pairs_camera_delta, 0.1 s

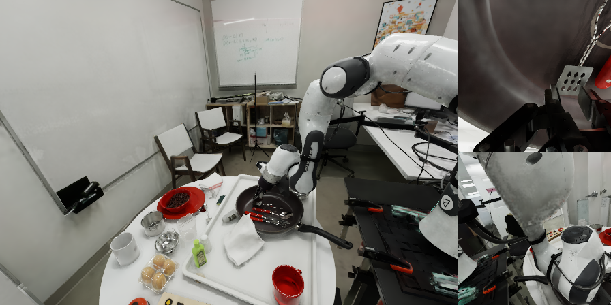R 130 244 936, -35 78 52, -27 45 -85, 27. Camera 681, -9 -89 -45

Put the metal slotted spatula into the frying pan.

position x=+0 y=+0 z=+0 grip=+13
